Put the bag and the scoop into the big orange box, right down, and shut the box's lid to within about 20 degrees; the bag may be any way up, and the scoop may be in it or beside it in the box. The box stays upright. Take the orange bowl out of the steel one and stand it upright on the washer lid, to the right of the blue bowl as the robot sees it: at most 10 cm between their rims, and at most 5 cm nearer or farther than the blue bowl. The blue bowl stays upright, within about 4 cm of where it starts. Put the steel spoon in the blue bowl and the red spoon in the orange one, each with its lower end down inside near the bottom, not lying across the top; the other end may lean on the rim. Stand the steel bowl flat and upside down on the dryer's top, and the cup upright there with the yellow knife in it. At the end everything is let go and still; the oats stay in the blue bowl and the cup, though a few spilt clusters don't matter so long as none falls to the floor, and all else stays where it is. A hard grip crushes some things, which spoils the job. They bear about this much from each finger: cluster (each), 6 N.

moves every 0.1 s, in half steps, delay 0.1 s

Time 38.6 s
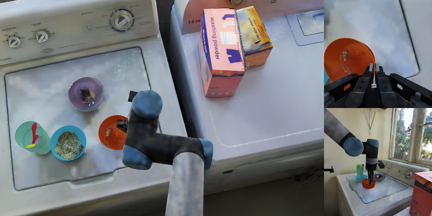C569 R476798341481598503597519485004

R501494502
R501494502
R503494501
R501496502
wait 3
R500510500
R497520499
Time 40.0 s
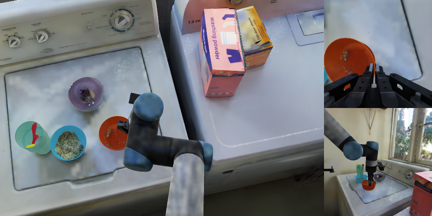C569 R476802341480598504597520485004

R498510496500500500520
R499506498500500500520
R501506497498500501507
R501506497
R499504498
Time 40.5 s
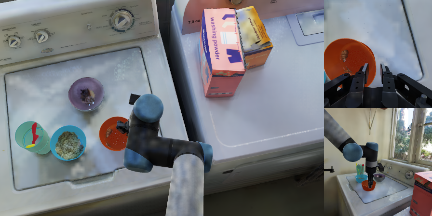C569 R476803341480598504597520485023

hold
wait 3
R504482500
R508466498
R508448503498504501500
R505442509496506502500
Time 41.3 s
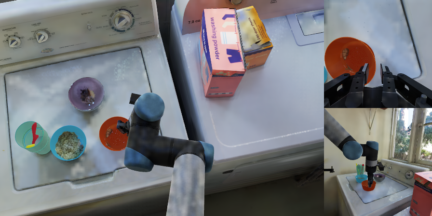C569 R476800340480598503597521485023

R491446527487518509500
R478452540481528516500
R458464564468546525500
R448470574462554531500
R441474586455560534500
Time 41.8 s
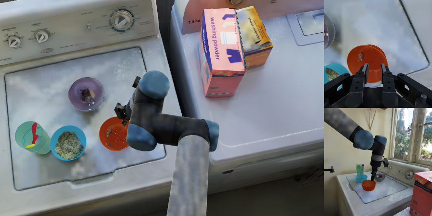C569 R472790348468595493588527461023

R436474586455560534500
R436472591453562535500
R437474588453562535500
R437474588454562537500
R438474590454562537500
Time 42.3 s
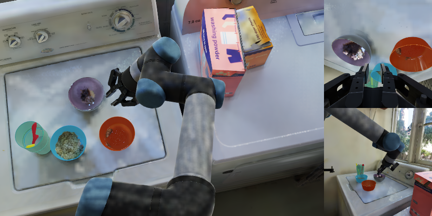C569 R457785368438577484550524417023

R440474589453560535500
R442474588455560534500
R449478575461552529500
R457480565468544525500
R471486544478528518500
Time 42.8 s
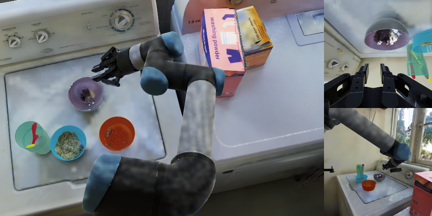C569 R444779386415553496504499400023

R478490531484520513500
R489496514494508505500
R494498505
hold
hold
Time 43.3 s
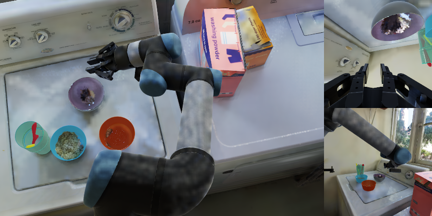C569 R441778391411547501493490401023

hold
R494512501
R489526501
R479552502
R473568500
R472574498
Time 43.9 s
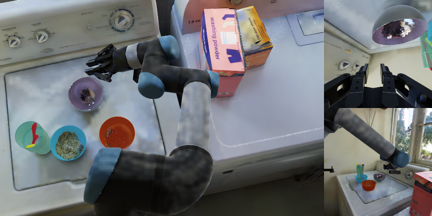C569 R438784392412547501493490401023

R477566498
R486556498
R493550499
R497542499
R497536499
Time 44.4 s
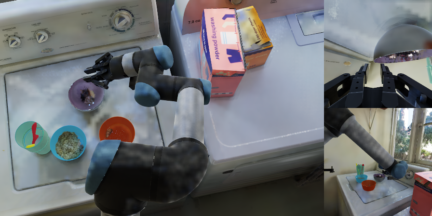C569 R435797392412547501493490401023

R499522498498500501477
R498510496498500501477
R499502498498500501479
R499502498500500500494
R500502500499500498495
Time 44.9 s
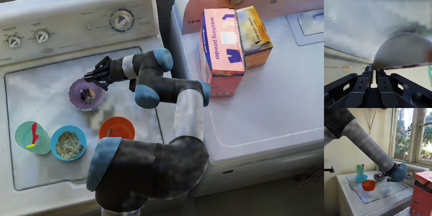C569 R435800392411546501493489401005

R500502500500500500495
hold
hold
hold
hold
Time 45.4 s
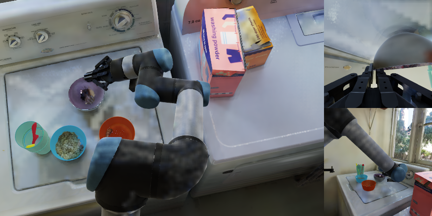C569 R434800392411546501493490401005

R502484499
R502466499
R503434496501500497495
R507414496504500495495
R526408485512496487495
R542418472518494482495
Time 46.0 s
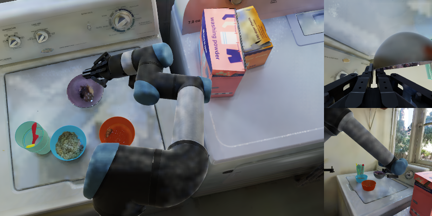C569 R435790391412548501493490401005

R571424450529488469495
R587424438537486463495
R605426429544484455495
R610430430545484452495
R622444436546482450495
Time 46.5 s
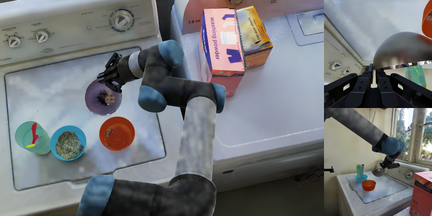C569 R455774376431572509506518402005

R629452441546482450495
R636468446548480449495
R638472450549482450495
R641484455546480450495
R643488459547482451495
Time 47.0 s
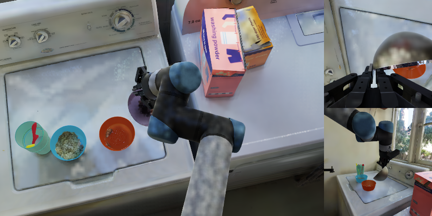C569 R486768364460587530533544416005

R643494463546482450495
R643496463547482451495
R644498465546482450495
R644500465546482450495
R644504470546482450495
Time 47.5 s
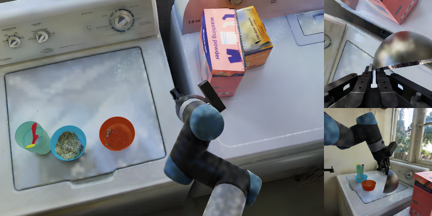C569 R515769356485583554560551438005

R644506474544482451495
R645516485544482451495
R642526493544482451495
R636542507544482453495
R631552519542482454495
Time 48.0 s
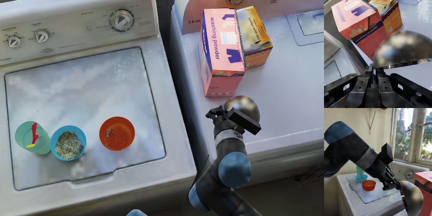C569 R548773352505561579585539465005

R620566538537484459495
R610574549535486462495
R599582562530488467495
R593586567528488468495
R580578565526490471496
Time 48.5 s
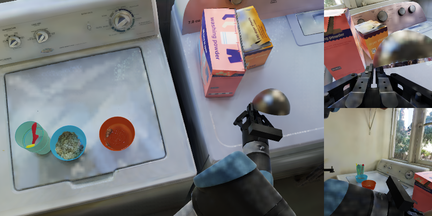C569 R573790362510534593597518483005

R571568556523490475496
R549546538516494483496
R536532527512496487496
R515512512505498493496
R507502505
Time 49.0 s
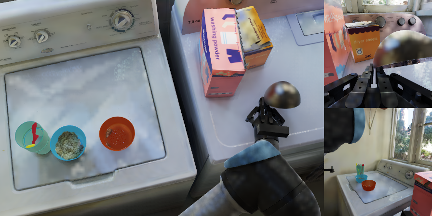C569 R586803372509520598599505490005

R500496500
R503494501
R503494501
R501494502
R500494500
R500494500
R500496500
hold
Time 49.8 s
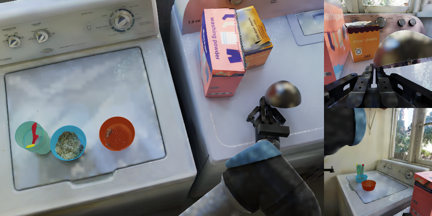C569 R586803373508519598599504491005

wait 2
R500512500
R500524500
R500534500
R500534500
R500532500
R500528500
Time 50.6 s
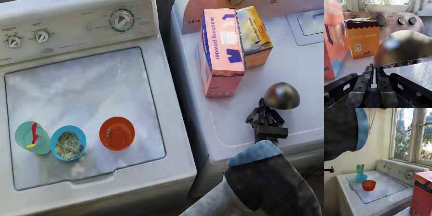C569 R587808373508519598600504491005

R500518500499500503514
R500512500499500503513
R499508498499500503513
R499506498
R499506498
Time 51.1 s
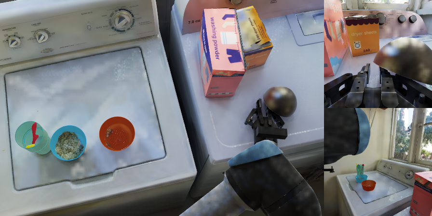C569 R587809373508519598599504491018

R500506500
R500506500
R500504500
hold
hold
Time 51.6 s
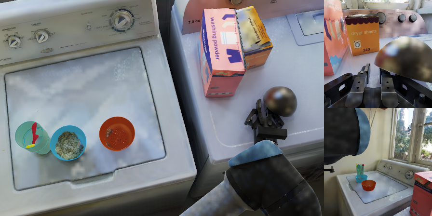C569 R587810373508519598599505491018

hold
R497504490496500497500
R495506482491500496500
R491506473484500495500
R490502471479498495500
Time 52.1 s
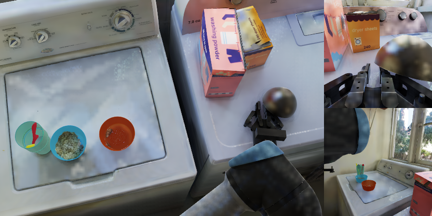C569 R586812371508523597600503491018

R485500470472498498500
R483498471468498498500
R480496470462498501500
R477494469462496499500
R476492470460494500500
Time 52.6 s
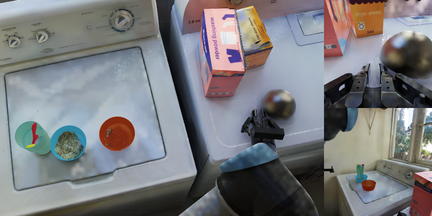C569 R582813364507546589600501492018

R474490471460492500500
R475488468462488499500
R475486463464486500500
R482486469474488497500
R486486476481492498500
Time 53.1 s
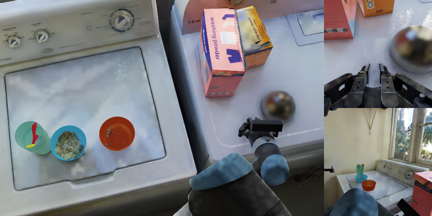C569 R577812356500570571600501499018

R492490488492496497500
R495492496
R498494501
R498494501
R498494501
R498496501
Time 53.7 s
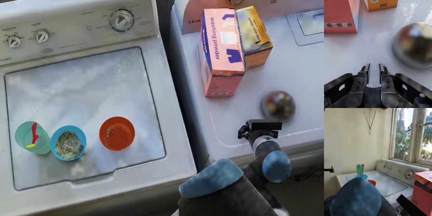C569 R576811353499575567600500501018

hold
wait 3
R496482500
R490466498
R478432496
R467412492498502501500
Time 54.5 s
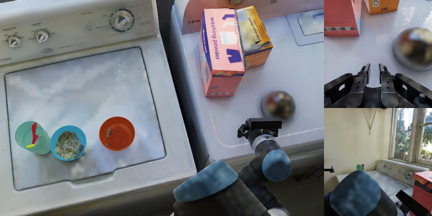C569 R574806353499574567600500502018

R446394482493508504500
R433394474488516506500
R409394461479524508500
R395394457474528511500
R374410459474528511500
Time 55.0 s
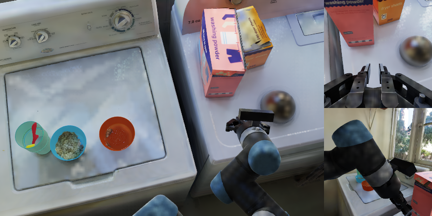C569 R560784348503580559600503491018

R366424465476526510500
R352448474478524509500
R348456479479522508500
R342472486481522507500
R342476489483520506500
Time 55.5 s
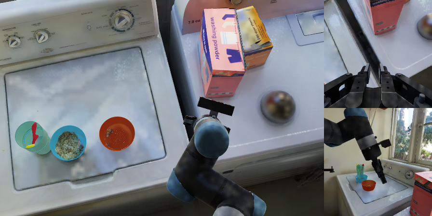C569 R527770341506590543595507471018

R341484491481520507500
R341484491483518506500
R339484492483520506500
R339484492483520506500
R339486492483520506500
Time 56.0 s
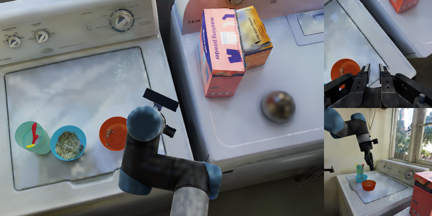C569 R490766338507596529589507456018

R339488492483518506500
R339488492483518506500
R339488492481518507500
R339488492481520507500
R337490493483520506500
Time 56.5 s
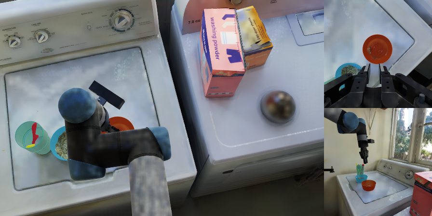C569 R454762336505599514582505443018

R339494492485518505500
R341498491487514505500
R346506488489512505505
R351510488491510505505
R366516487493508504507
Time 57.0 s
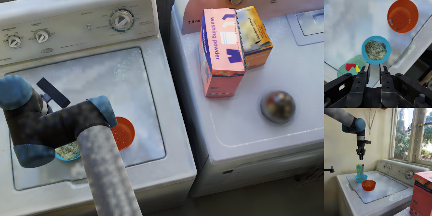C569 R418761333501600504574502433020

R376518489494506501500
R411516492
R435512495
R472508498
R487506500
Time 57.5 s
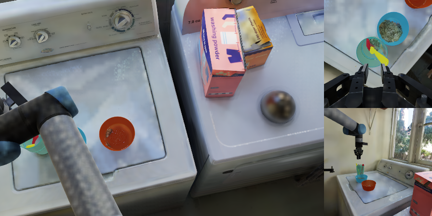C569 R396763331500600501572500431025

R499506503
R499504503
R499504503
hold
hold
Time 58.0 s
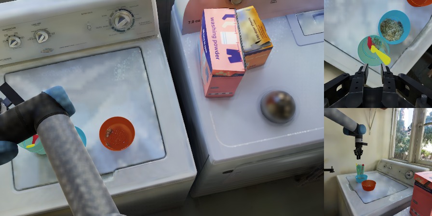C569 R395764331500600501572500431025

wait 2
R505508511498502501500
R511514521498504501500
R518524540498508501500
R524528551500510500500
R524532553500510500500
R522532547500508500500
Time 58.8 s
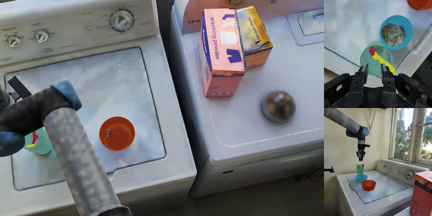C569 R398768338500600499569500427025

R513534529
R506536517
R503534505
R504532503
R503522501500502500475
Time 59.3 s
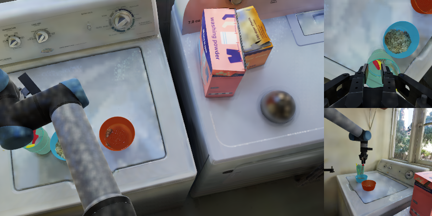C569 R400775343500600500566500425025

R502512499500502500475
R502504499500502500477
R502504499500500500492
R502502499500500500493
R502502499500500500493
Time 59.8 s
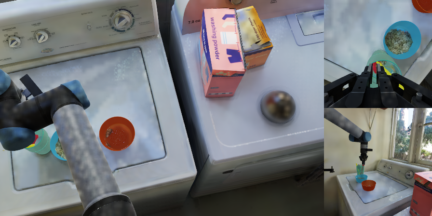C569 R400777343500600500566500425008

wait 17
R501488497
R501474497
R501448497
R500430500
R498402501
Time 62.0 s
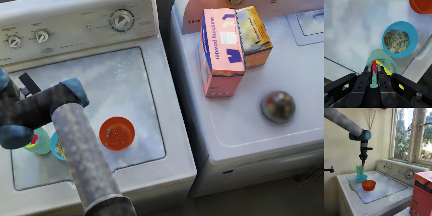C569 R401771343500600499566499425008

R499384503
R499372503
R498372501
R503382501
R506390499
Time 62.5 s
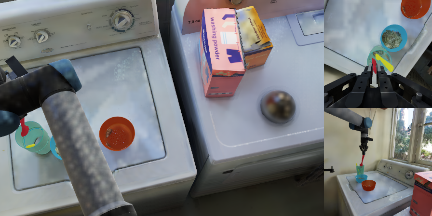C569 R401749343500600499566499425008

R526420498507496505493
R540444495510494511493
R575480493515490517493
R597496491518490522493
R624512488523488527493
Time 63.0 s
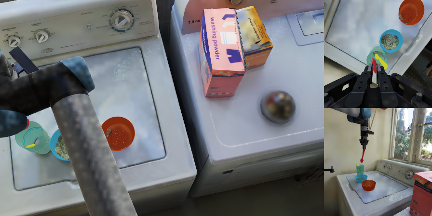C569 R410737342493600505568508428008

R631514488523486528493
R639520486526484529493
R637520487526484529493
R635528487527484531493
R631534489527484531493
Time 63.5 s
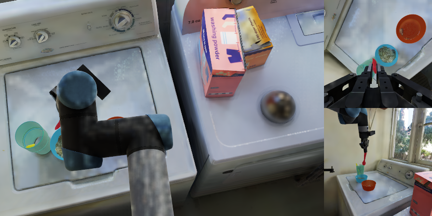C569 R440743339469593520571536439008

R625554490528482533493
R621564490531482534493
R608582492532482537493
R600590494532482537493
R590600497532480537493
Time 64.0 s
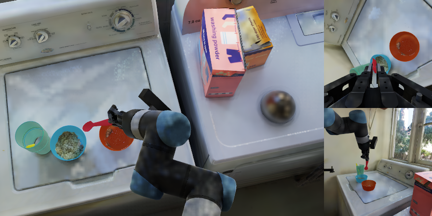C569 R469760337439572534562570463008

R586604497532480536493
R572596497528484533493
R563584497523486528493
R544556498516490519493
R530538498511492512493
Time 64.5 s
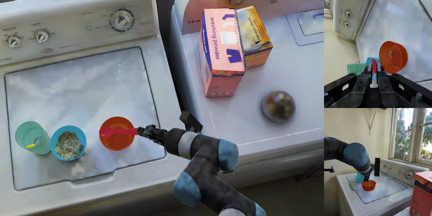C569 R484779336421549537547587485008

R513516500505498506493
R507506501
hold
hold
hold
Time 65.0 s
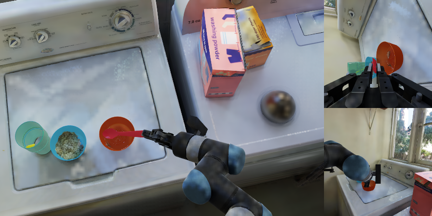C569 R487782336418544537543590488008

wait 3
R499514503500500496493
R497532504
R493554504498500492493
R492564502498502492493
R491556500499502494493
R495542498
